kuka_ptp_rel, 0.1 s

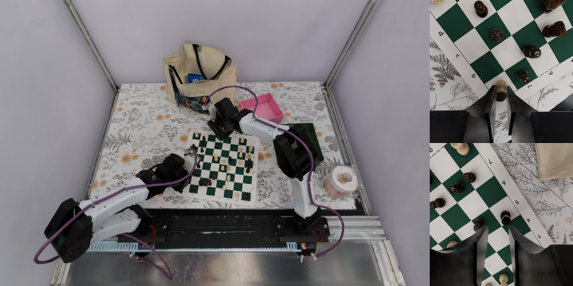R joints 37 119 89 -26 -6 -8, 393 4 68, 39 42 -82, 73 -68 0, 28. L joints -42 59 25 -20 0 -1, 174 147 49, 44 -40 -81, -67 -75 1, 12. Camera -175 6 964, 50 2 -86, 0 -100 -2

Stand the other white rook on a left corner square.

R: PTP_REL {A1 0.06, A2 0.05, A3 0.05, A4 0.08, A5 0.02, A6 0.02}
R: GRIP(29.1)
L: PTP_REL {A1 -0.03, A2 -0.24, A3 -0.08, A4 0.00, A5 -0.05, A6 0.02}
L: GRIP(0.0)
